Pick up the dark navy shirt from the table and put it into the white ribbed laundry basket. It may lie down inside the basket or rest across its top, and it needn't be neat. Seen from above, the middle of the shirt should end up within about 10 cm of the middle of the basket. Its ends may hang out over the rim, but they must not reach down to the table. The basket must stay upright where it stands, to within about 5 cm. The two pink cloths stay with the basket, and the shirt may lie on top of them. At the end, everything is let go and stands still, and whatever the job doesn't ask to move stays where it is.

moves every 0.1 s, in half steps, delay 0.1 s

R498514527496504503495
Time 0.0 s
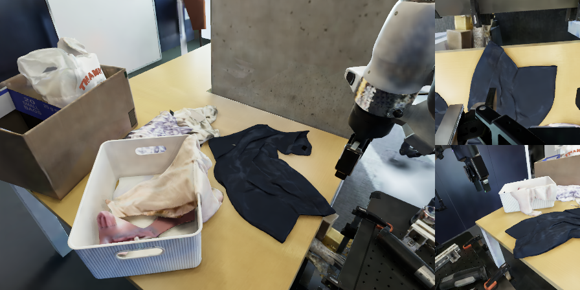C539 R570604356502599512435510425088e659491285

R495528551491506507495
R495530559491506507500
R489538574487508510500
R484542581485508510500
R480546588486508512500
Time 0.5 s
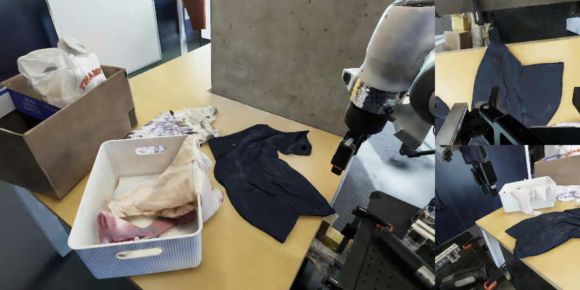C539 R572609364499600508432505427083e655490291

R482534569489506510500
R480536572489506510491
R478538574488508512491
R478542584486508512494
R484534569489506510500
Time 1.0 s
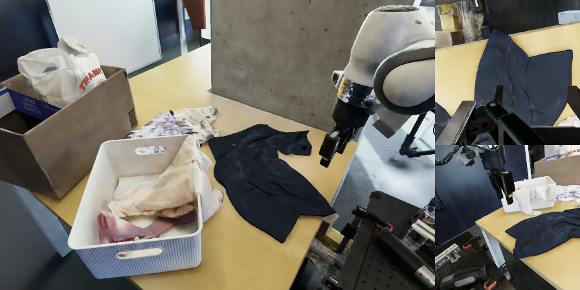C539 R570616376494600500428496431074e646491302

R484538573491506509496
R481544576492506511495
R480548584490506512500
R484538569491504509500
R484544573493506509500
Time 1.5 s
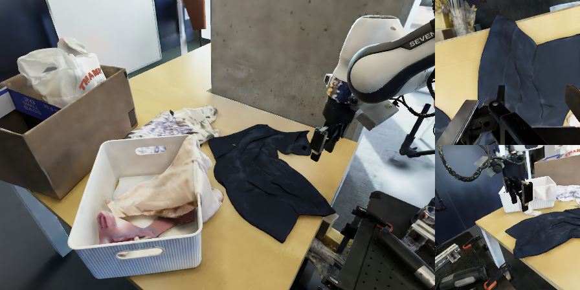C539 R569623388489599494425488435070e638494313

R482550573491506509500
R482556582492506511500
R485544567493504509500
R485550567495504507491
R484556567493504507491
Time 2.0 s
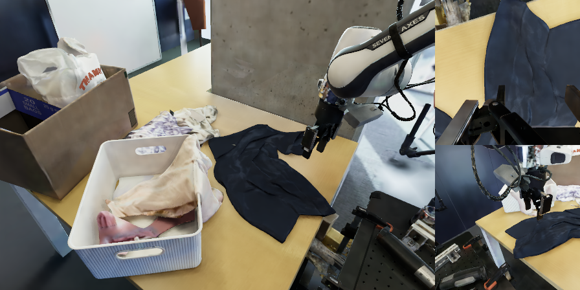C539 R568632399485598489423482439069e630500324

R482564571493504509494
R484550559495504509500
R486554557495502507500
R483554551495502507500
R483552547497502507500
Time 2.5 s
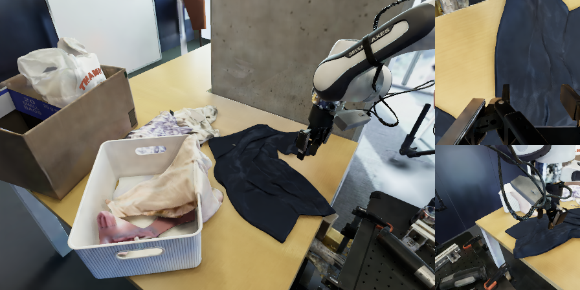C539 R568642408483598486422478442061e625507334

R482548543497502507500
R485534535497500507500
R484528531499500506491
R485524524499500506491
R487520522499500506494
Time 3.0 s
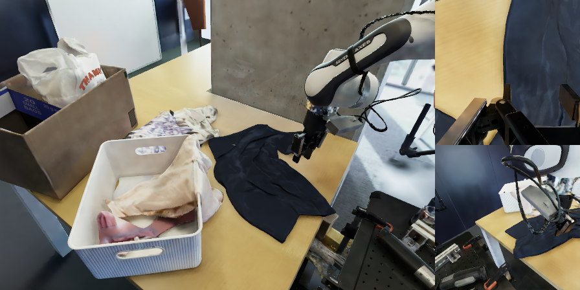C539 R567651414482597485421477443055e622514341

R489520520499500506500
R489518520501500506500
R488516518501500506500
R488516518501500506500
R488514518501500506500
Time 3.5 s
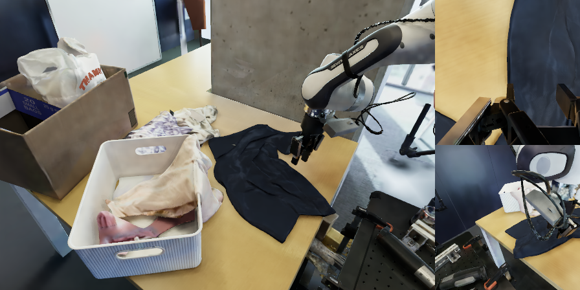C539 R567654416482597484422476443052e621517343

R490510516501502506500
R490506514501502506500
R490502512503500506500
R490498512503500506500
R492498511503500506500
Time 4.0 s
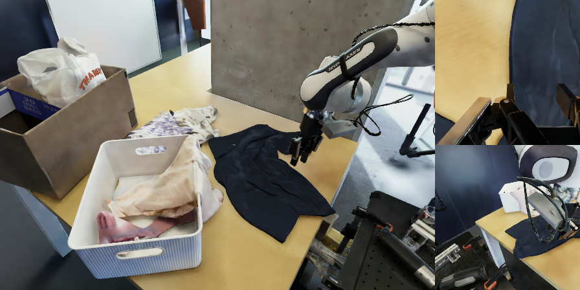C539 R567656416482597483421475443052e620518345

R492498511503500506500
R493500509
R497500505
hold
hold
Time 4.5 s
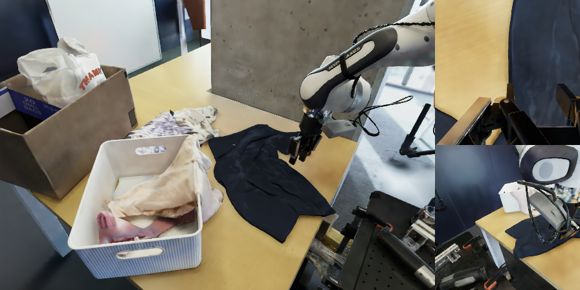C539 R566656418480597485422474443052e621518345

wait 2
R503518495
R509536491498496500500
R511552490
R511558490
R507544495
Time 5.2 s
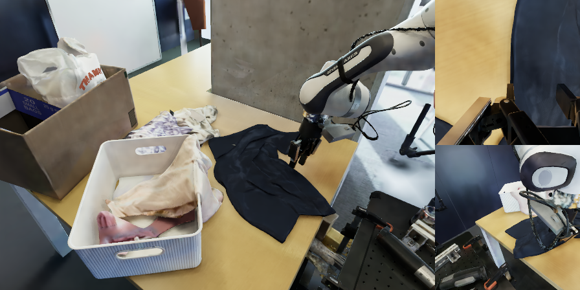C539 R566661417479596484423474442052e620520347

R504536497
R500528500
R498516502
R498514502
R498512502
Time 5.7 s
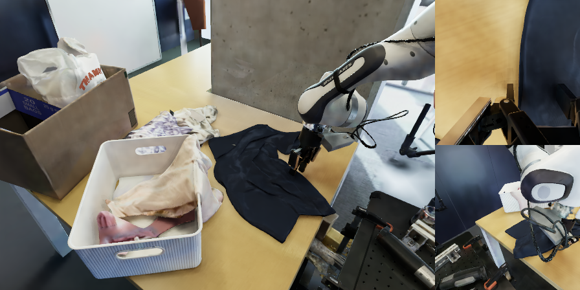C539 R567667416479596483423474442052e619524349

R498512502
R498512500
R498510500
R500508500
R503504504500500500486
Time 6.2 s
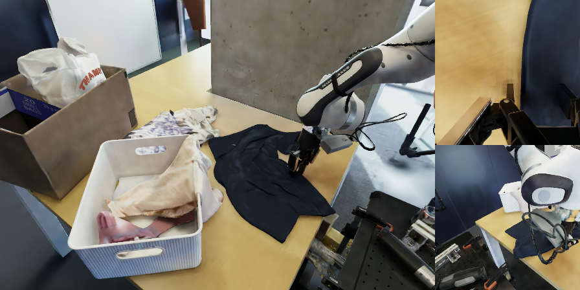C539 R567669416479596483423474442052e619525350

R505500505500500500486
R507498507500500500474
R511500506500500500483
R515504504500500498471
R515504504500500498479
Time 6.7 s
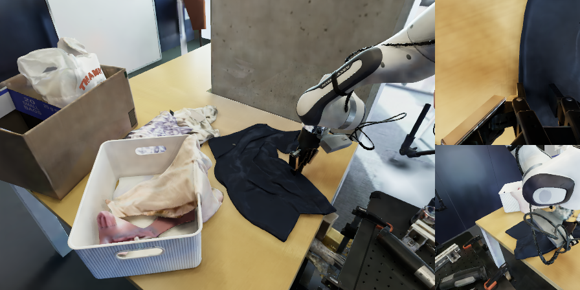C539 R567669417479596484423473442026e619526351

R510504499500500498479
R506504497500498498488
R504502497500498498490
R504502497500498498491
R504502497500498498491
R504502497
R504502497
R504502497
R504502497
R504502497
R504502497
R504502497
R504502497
R504500497
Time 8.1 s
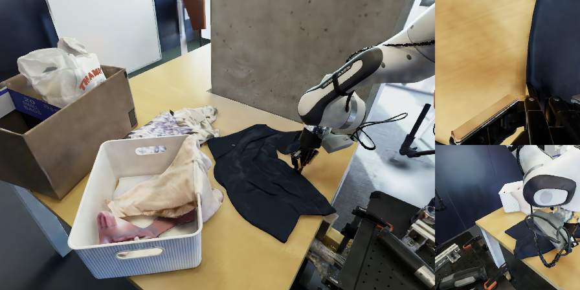C539 R568670418479596484423474442009e619526351

hold
hold
hold
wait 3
R502486498
R502472498
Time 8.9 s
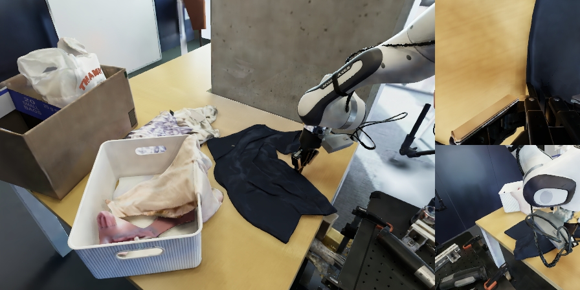C539 R569670418480597484423474441009e619525351

R500442498
R498416498500504502491
R494380499
R493354495501506504491
R495334491501506504491
